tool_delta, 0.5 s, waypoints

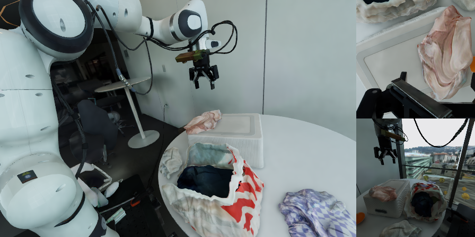R 96 178 702, 0 100 0, -68 0 73, 88. Camera 557, -8 40 91, 98 20 0

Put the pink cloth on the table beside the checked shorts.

R470540501500500479499
